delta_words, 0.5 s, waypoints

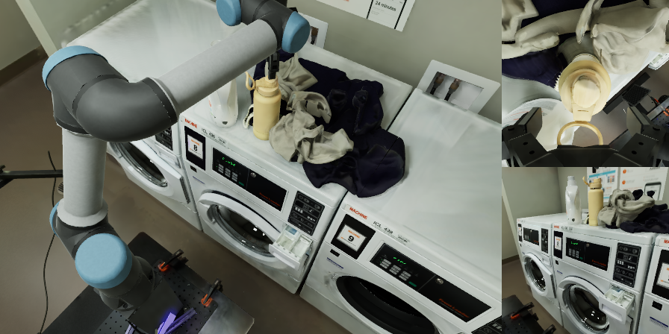R 53 707 829, 0 100 0, 17 0 -99, 85. Camera 1017, 0 83 55, 100 0 0

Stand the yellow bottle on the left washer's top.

R left 1 down 79 near 1 tipaway 0
